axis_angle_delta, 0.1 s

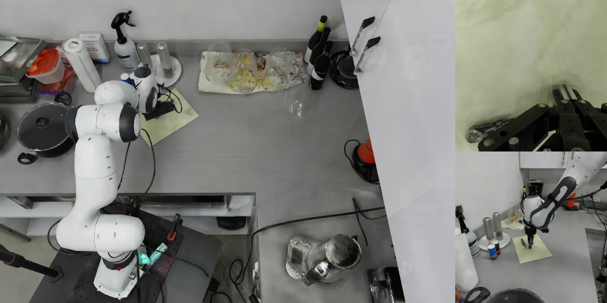R 630 193 15, 2 2 -100, -71 71 0, 1. Camera -122 -452 1474, 42 16 -89, 35 -94 0

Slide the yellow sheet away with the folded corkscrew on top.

position: 0.1 -0.3 0.0; rotation: -0.58 0.02 -0.82 0.3; gripper: 0.0
